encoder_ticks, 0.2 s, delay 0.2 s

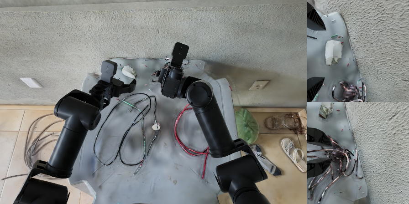R joints -41 -2 24 -81 -78 49 -69, 620 -49 96, 62 3 -78, -20 -96 -20, 26. L joints -27 20 -22 -94 24 53 -3, 634 132 49, 75 -33 -57, -41 -91 0, 94. Camera 156 17 848, 40 -1 -91, 0 -100 1
1583,2020,2320,1131,1157,2608,1264,26,1735,2274,1802,982,2324,2648,2016,94

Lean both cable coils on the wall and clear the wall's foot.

1524,2014,2390,1275,1187,2531,1378,22,1658,2221,1760,1173,2283,2547,1987,91
